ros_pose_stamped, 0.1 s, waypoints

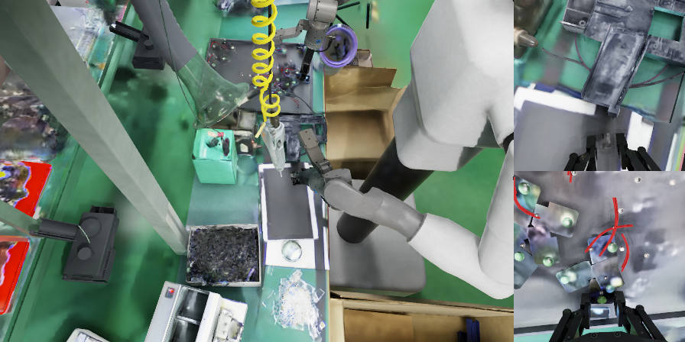R 265 -379 11, 9 -1 -100, -7 -100 0, 25. L 269 7 16, 26 -56 -79, -91 -42 -1, 22. Camera 364 460 893, 3 -46 -89, -100 -7 0
right_pose: {position: {x: 0.2647, y: -0.3788, z: 0.0110}, orientation: {x: 0.999, y: -0.032, z: 0.043, w: 0.002}}
right_gripper: {position: 0.0249}
left_pose: {position: {x: 0.2694, y: 0.0069, z: 0.0159}, orientation: {x: 0.798, y: -0.508, z: 0.276, w: 0.172}}
left_gripper: {position: 0.0218}

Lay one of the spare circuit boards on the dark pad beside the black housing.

right_pose: {position: {x: 0.2553, y: -0.3714, z: 0.0114}, orientation: {x: 0.999, y: -0.031, z: 0.036, w: 0.006}}
right_gripper: {position: 0.0000}
left_pose: {position: {x: 0.2695, y: 0.0073, z: 0.0160}, orientation: {x: 0.800, y: -0.503, z: 0.278, w: 0.174}}
left_gripper: {position: 0.0216}
